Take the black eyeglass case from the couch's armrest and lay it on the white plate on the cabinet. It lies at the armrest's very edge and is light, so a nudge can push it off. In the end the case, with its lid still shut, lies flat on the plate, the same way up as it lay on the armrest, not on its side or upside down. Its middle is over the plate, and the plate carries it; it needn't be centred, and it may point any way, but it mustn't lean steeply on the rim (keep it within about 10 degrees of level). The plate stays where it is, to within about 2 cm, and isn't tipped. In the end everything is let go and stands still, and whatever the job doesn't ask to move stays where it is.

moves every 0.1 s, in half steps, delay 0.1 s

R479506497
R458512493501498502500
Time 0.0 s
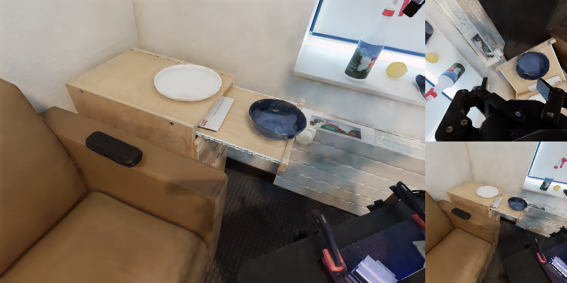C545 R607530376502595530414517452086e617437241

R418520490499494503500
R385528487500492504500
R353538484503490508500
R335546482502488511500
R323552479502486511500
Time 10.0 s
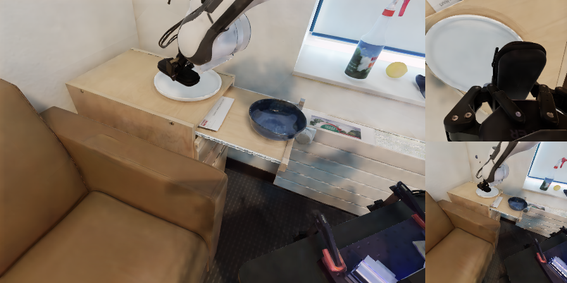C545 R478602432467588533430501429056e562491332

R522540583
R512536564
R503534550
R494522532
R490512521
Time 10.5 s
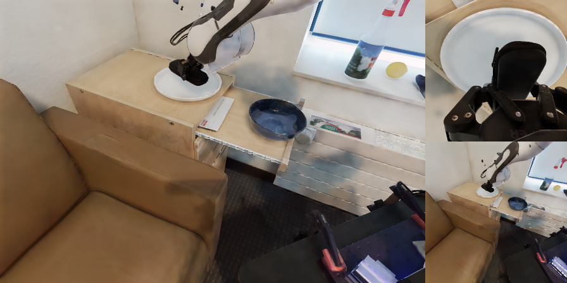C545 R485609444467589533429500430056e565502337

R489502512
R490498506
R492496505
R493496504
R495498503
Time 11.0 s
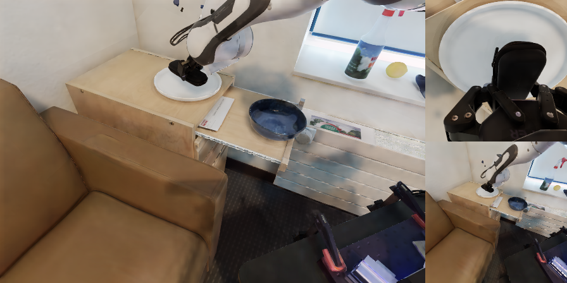C545 R484610446467588534429500430056e565506338

hold
hold
hold
hold
hold
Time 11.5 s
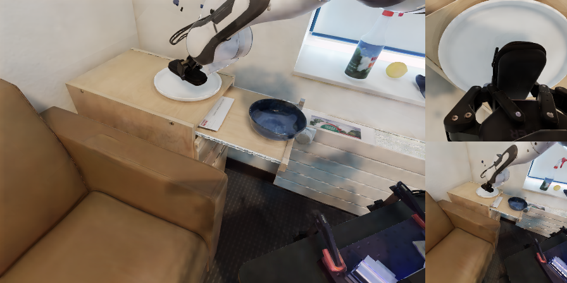C545 R484610446466588534429500430056e565507338

hold
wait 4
R510508505498502501490
R519516512498502504490
R520526513496502505490
R517534513494502506490
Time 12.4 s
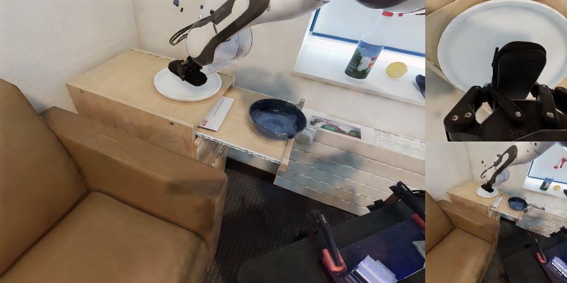C545 R484611446466588534428499430056e565507338

R511534510494502506490
R502532506495502508490
R498526504497500507490
R495520503
R496512505
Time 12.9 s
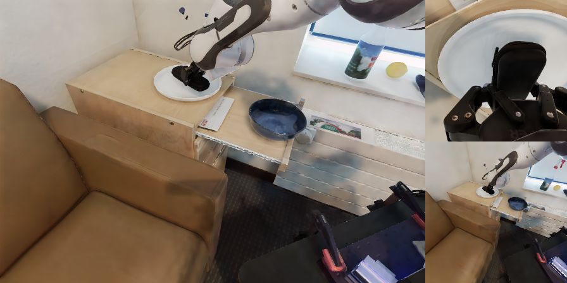C545 R486617447465588532428497431056e567512339

R499504506
R499504503
R501504502
R501504502
hold
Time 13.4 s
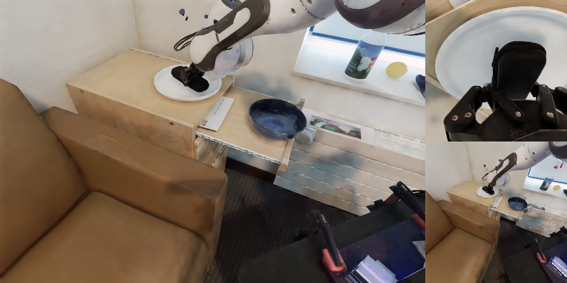C545 R486618448464588532428496431056e567514339

hold
hold
hold
hold
hold
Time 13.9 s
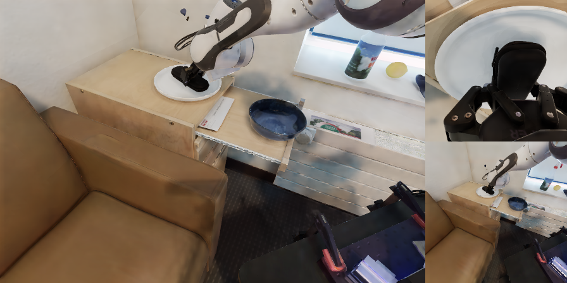C545 R486618448463587532428495431056e568515339

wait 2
R502502499499502498530
R502502499499502498530
R502500499499502498530
R500498500502502499521
R503480498502502499513
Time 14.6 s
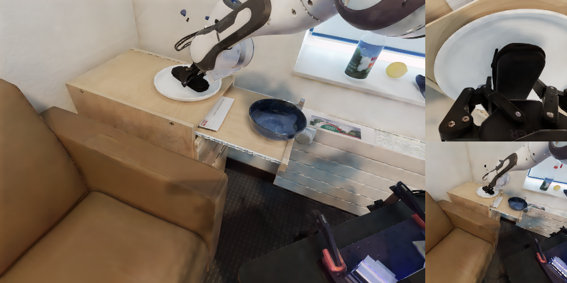C545 R486619448464588531428494431078e568515339

R508464495
R518432487
R527406476
R537388465
R545380455
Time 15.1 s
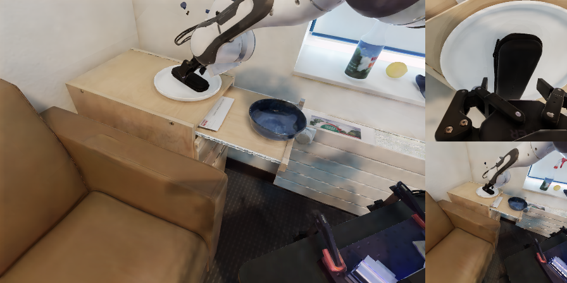C545 R486612449463587532428495430086e568509339

R546390449
R544404446
R538426448
R532442449
R524462456
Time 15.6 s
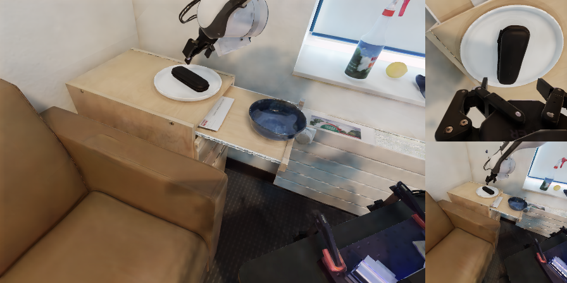C545 R491594446464588532428496430086e572491338

R516476462
R511486469
R509490473
R507488477
R506486480
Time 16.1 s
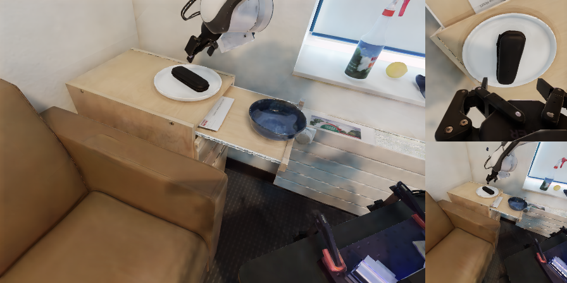C545 R493592444465588531428496431086e573486336

R507490477
R508502476
R507512477
R506516484
R502514492
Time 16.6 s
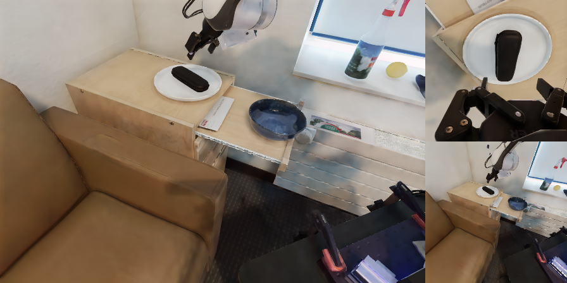C545 R493589442464588532427495431086e574482335

R500508500
R499502506
R497500507
R497500507
R497500507
R497500507
R497500507
R497500507
R497500507
R496500505
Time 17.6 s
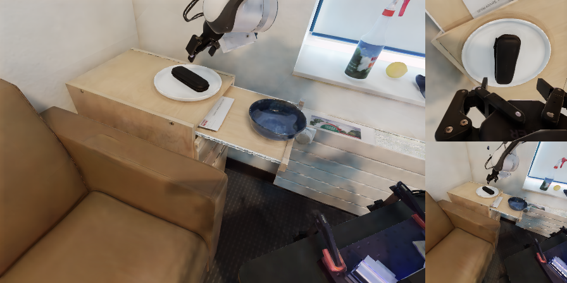C545 R494590441464588532427495431086e575482335

R498502504
R498504501
R498506501
R498506501
R498504501
hold
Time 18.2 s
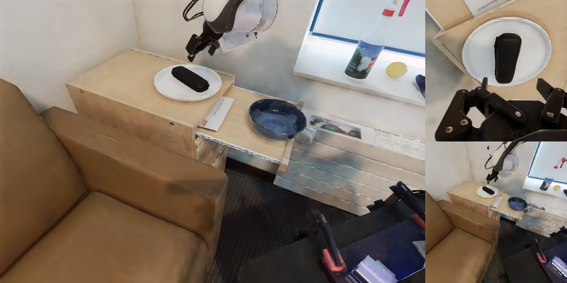C545 R494590441464588532427495431086e575482335

hold
hold
hold
hold
hold
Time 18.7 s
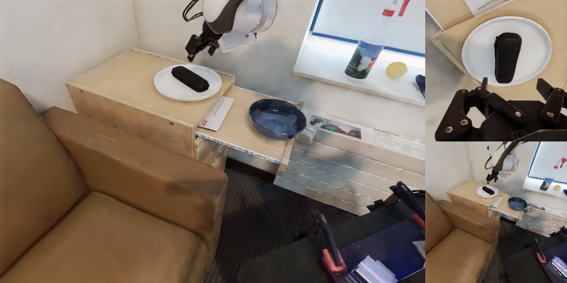C545 R494590441464588532427495431086e574483336

hold
hold
hold
hold
hold
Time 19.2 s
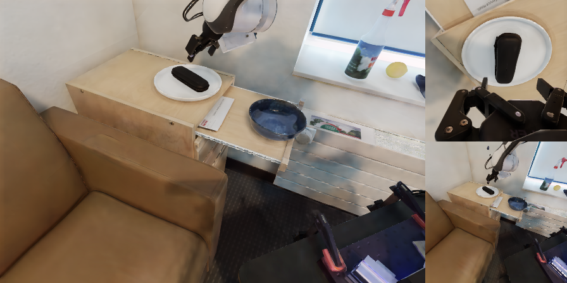C545 R494591441464588532428495431086e574483336

hold
hold
hold
hold
hold
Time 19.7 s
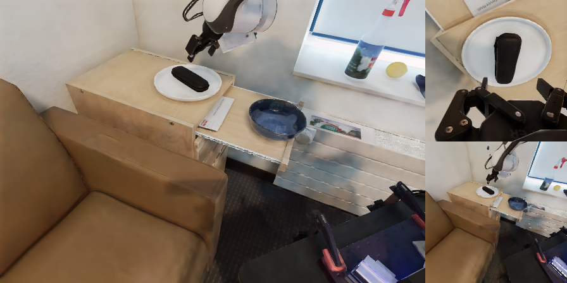C545 R494591441464588532428495431086e574483336

done
